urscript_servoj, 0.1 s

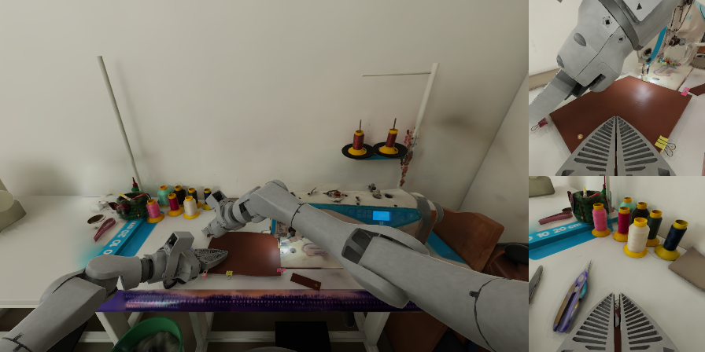R joints -21 1 -54 -65 33 -49 7, 504 244 35, 45 59 -67, 80 -60 0, 7. L joints 82 42 2 -105 -24 19 -39, 401 160 20, 60 -66 -44, -75 -67 -1, 0. Base. Camera -124 24 583, 89 0 -45, 0 -100 0
servoj([-0.3731, 0.0176, -0.9454, -1.1307, 0.5717, -0.8547, 0.1226]) # right
rq_move(240) # right
servoj([1.4229, 0.7402, 0.0312, -1.8284, -0.4200, 0.3279, -0.6875]) # left
rq_move(255) # left
set_base([0.000, 0.000, 0.0000])

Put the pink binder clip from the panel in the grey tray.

servoj([-0.3731, 0.0194, -0.9462, -1.1310, 0.5717, -0.8547, 0.1231]) # right
rq_move(255) # right
servoj([1.4216, 0.7429, 0.0365, -1.8272, -0.4175, 0.3365, -0.6876]) # left
set_base([0.000, 0.000, -0.0003])
